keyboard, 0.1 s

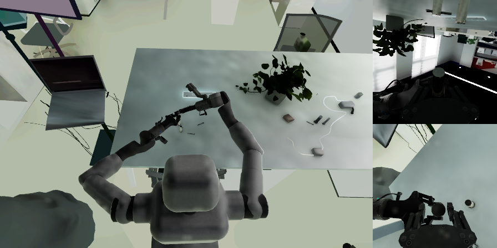R -21 947 720, -78 61 16, 52 48 71, 43. L -27 976 710, 65 16 74, -76 12 64, 19. Camera 1151, 2 83 55, 100 -3 0

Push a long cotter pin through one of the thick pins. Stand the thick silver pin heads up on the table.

R> f1 L> x19
